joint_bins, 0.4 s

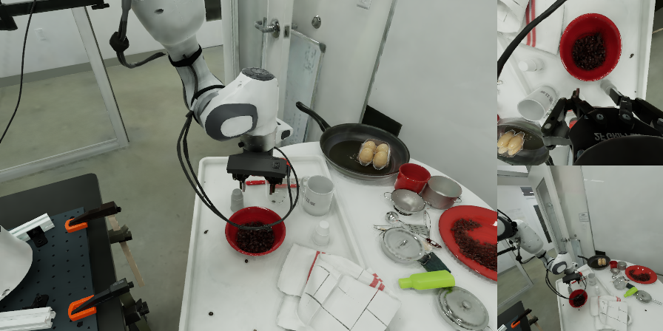R joints 12 46 -5 -116 10 162 -54, 570 60 118, 2 0 -100, -81 59 -1, 69. Camera 280 -451 710, 35 68 -65, 89 -46 0

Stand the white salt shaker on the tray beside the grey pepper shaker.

114 137 127 148 124 117 118 207
